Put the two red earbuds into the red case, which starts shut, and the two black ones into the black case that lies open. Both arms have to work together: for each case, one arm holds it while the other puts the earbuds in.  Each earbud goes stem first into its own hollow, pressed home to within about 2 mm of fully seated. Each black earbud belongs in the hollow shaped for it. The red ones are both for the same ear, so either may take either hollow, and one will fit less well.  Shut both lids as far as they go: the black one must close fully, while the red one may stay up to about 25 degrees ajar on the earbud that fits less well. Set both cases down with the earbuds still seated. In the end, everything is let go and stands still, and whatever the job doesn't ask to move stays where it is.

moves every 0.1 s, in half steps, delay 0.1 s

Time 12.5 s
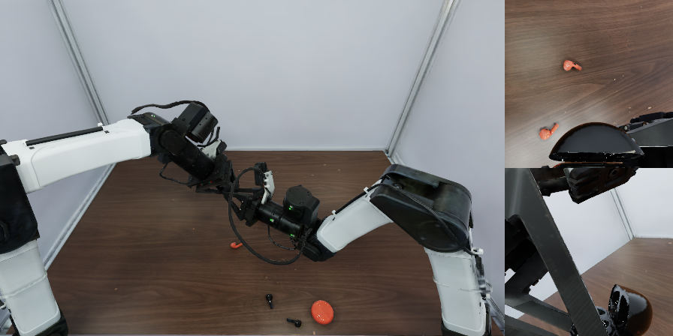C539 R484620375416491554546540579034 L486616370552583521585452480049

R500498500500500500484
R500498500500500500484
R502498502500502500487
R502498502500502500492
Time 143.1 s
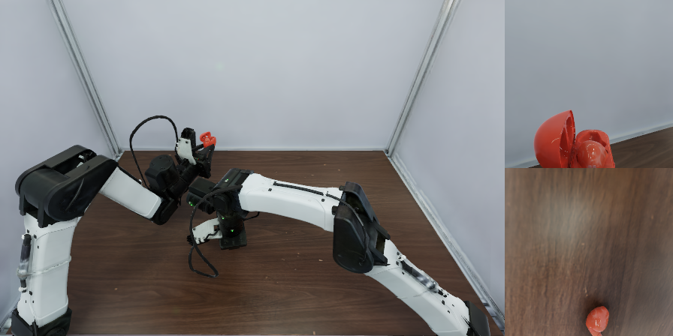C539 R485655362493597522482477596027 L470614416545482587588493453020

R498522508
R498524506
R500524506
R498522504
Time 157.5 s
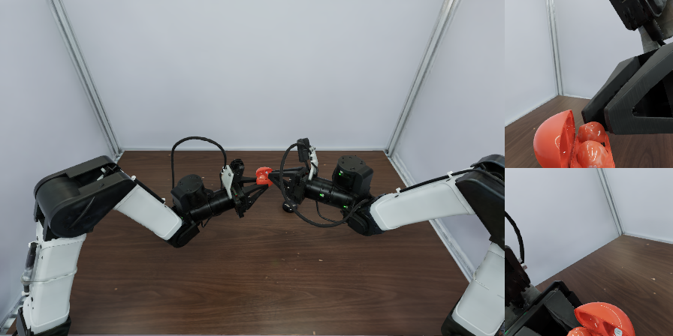C539 R511610380412499548545534583019 L509618376591485539540504408020

hold
R512492497
R522484493
R525478489498514492500
R527470487495524486500
R512470491493542474500
R500474498492554466500 L500506500
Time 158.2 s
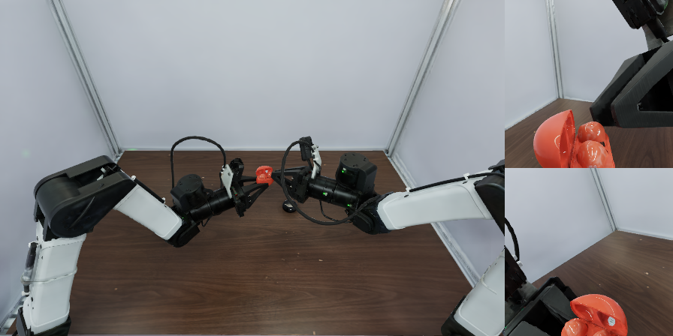C539 R513608379415504552550535579019 L509617376591483539540504408020

R492486510490566456500 L500510500
R499490524488574451500 L500510500
R513494531490578452500 L500510500
R521500531490578452500 L500510500
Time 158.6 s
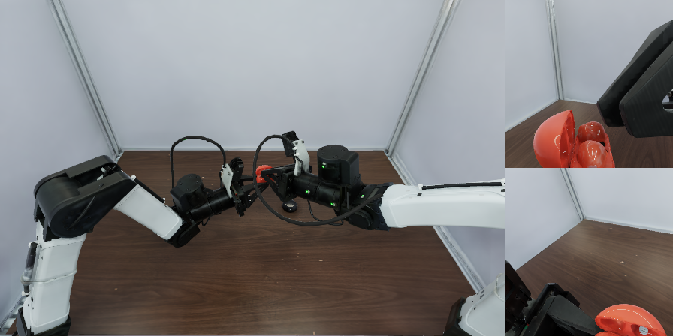C539 R508604376430521569571527565019 L509616376591483539540505408020

R527518533492560464500 L500510500
R529534531491546474500 L500510500
R535532524495530484500 L500510500
R527510519498522494500 L500510500
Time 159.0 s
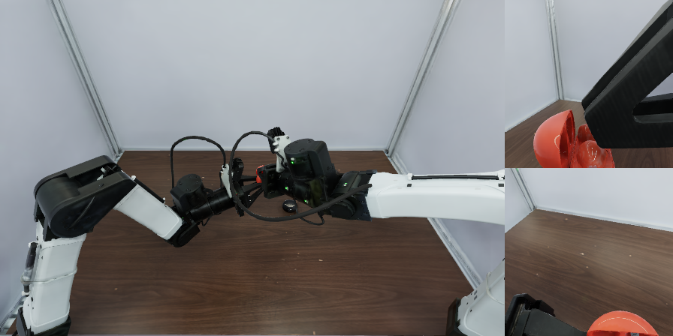C539 R508606378452535581588513546019 L509616376591483539540505408020

R515486515504514502500 L500510500
R511480513506512506500 L500506498
R509480512506510506500 L500504498
R507480512504510506500 L500504498
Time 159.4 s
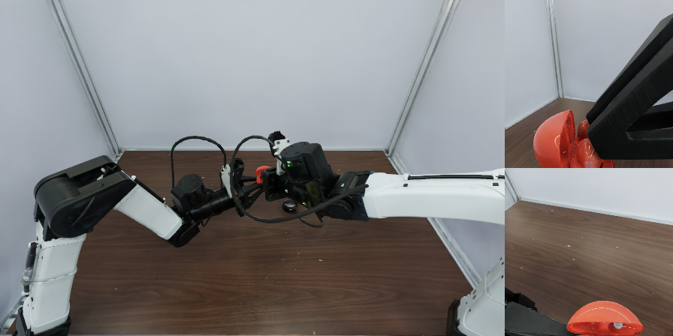C539 R510608378457537582590511542019 L509617376591484539540504408020

R506480510504508506500
R504482508504506506500
R502490504
R500494502
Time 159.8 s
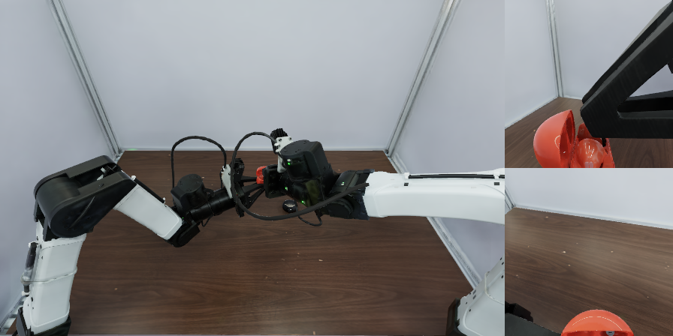C539 R511606379459536584591512539019 L509617376591484539540504408020

R498494502
R498496502
R498496500
hold
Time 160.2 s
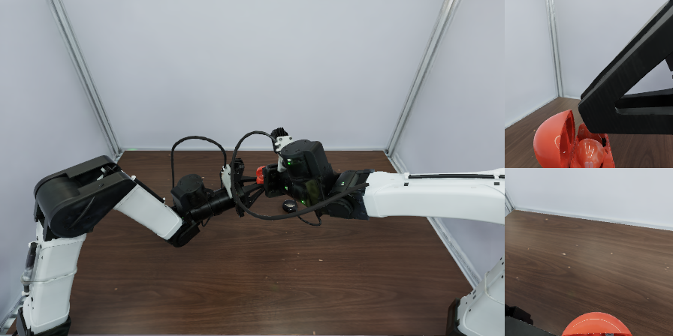C539 R511606380460535585591512539019 L509617376591484539540504408020

hold
hold
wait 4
R498506502
R496510504
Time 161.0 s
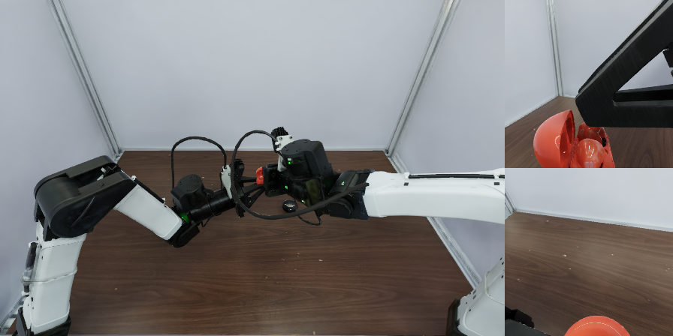C539 R511606380459534585591513539019 L509618376591485539540504408020

R496514504
R496520502
R496526502
R496532500
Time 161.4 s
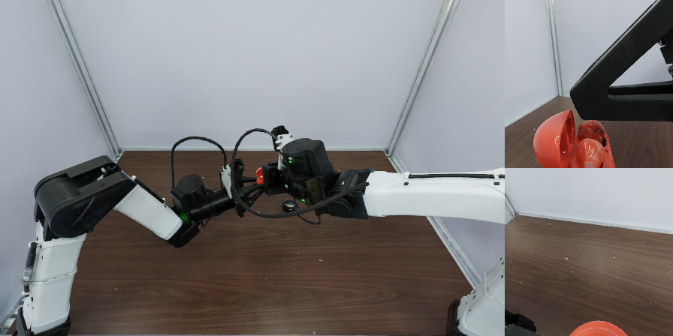C539 R510605380458533585591514539019 L509618376591485539540504408020

R498534500
R500534498496500494500
R500522496496500494500
R502514496496500494500
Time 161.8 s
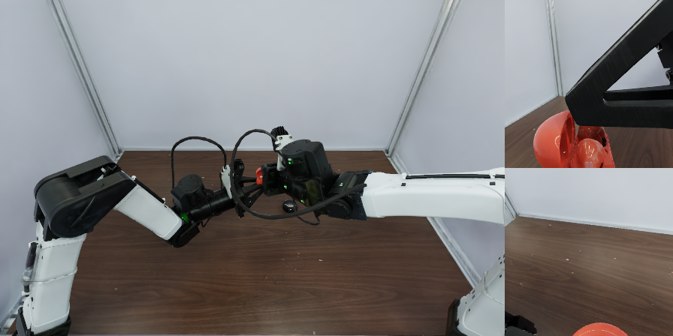C539 R510605381458532585591514539019 L509618376591485539540504408020

R506498494498496494500
R508484494498494494500
R510476494498480492495
R510468496502468492495
R508464498506450492494
R500468496508436492495
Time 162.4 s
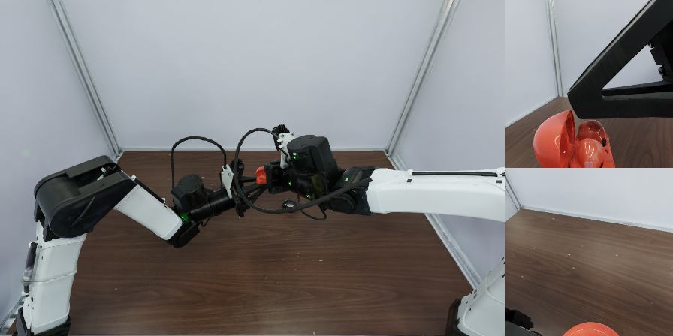C539 R512604382453535581588513545014 L509618376591485539540504408020

R492484492508424490495
R485496485509418488495
R479498479508412490500
R475496477510410490500
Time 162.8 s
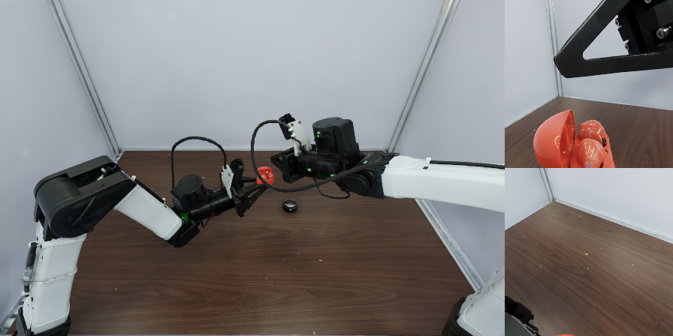C539 R514601386434534567573510567005 L509618376591485539540504408020

R471498481510410492500
R471508483510410490500
R471518485508410490500
R473522487508412492500
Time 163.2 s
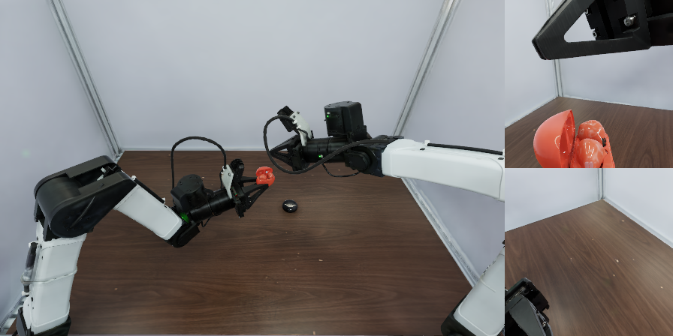C539 R511598390415532541545504589004 L509618376591485539540504408020

R474532489506422494500
R477544485502434496500
R481560477498452496500
R481564473496468498500
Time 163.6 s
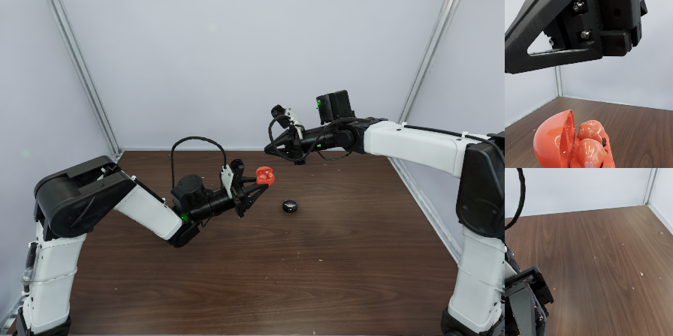C539 R507601394407533515515498599004 L509618376591485539540504408020

R487556473494478498500
R491546478496486500500
R491538480494488500500
R493534482494490500500
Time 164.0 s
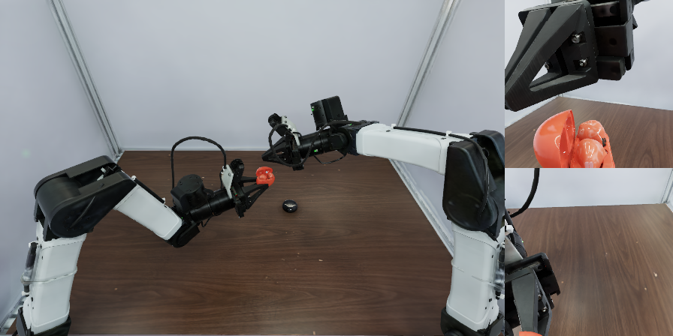C539 R506605393406533509508497600004 L509618376591485539540504408020

R493528482494490500500
R493524482494490500500
R493526482494492498500
R495526482494492498500
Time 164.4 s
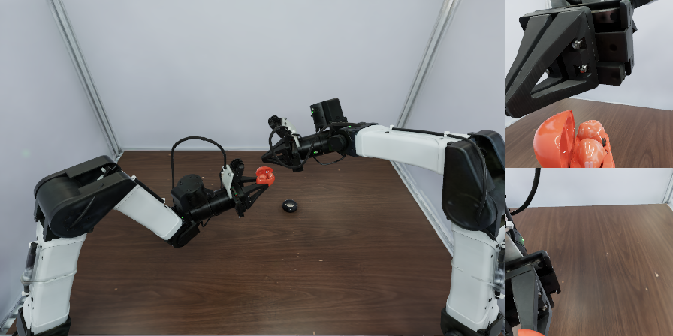C539 R506606393406533508507497600004 L509618376591485539540504408020

R495526484494492498500
R497520488494494498500
R498512492496496498500
R498506492
